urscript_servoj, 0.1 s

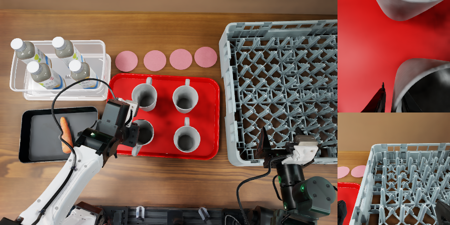R joints -16 22 21 -14 -15 -4, 252 -275 234, 96 0 -27, 0 -100 0, 88. L joints -16 81 46 -35 3 -4, 280 148 87, 31 -15 -94, -24 -97 8, 17. Camera 145 5 880, 23 2 -97, 2 -100 -2
servoj([-0.2795, 0.3822, 0.3660, -0.2481, -0.2580, -0.0739]) # right
rq_move(19) # right
servoj([-0.2879, 1.4217, 0.8036, -0.6148, 0.0486, -0.0725]) # left
rq_move(209) # left

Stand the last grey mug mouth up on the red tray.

servoj([-0.2826, 0.3831, 0.3658, -0.2512, -0.2666, -0.0724]) # right
rq_move(17) # right
servoj([-0.2886, 1.4250, 0.8004, -0.6194, 0.0436, -0.0713]) # left
rq_move(153) # left
